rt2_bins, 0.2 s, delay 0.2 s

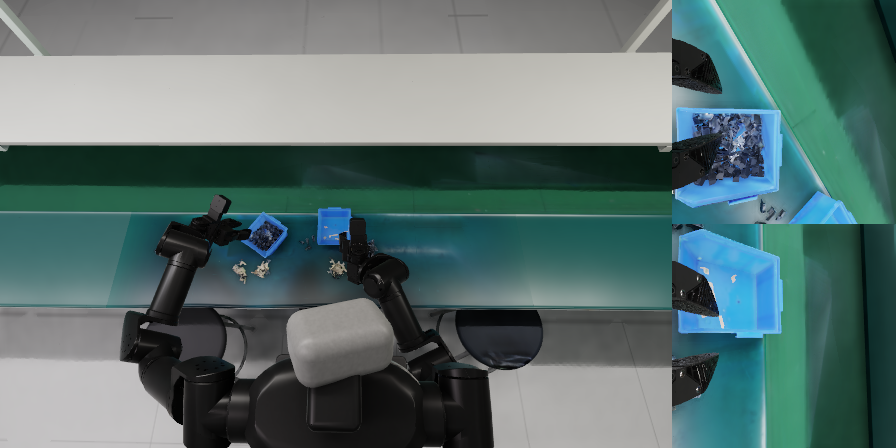R 535 -41 98, 71 4 -70, 1 -100 -5, 37. L 554 341 108, 47 -34 -82, -57 -82 2, 40. Camera 33 -15 1297, 41 2 -91, 1 -100 -2

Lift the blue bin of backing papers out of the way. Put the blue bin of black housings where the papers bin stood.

0 128 128 128 127 128 128 157 129 128 129 128 128 128 147
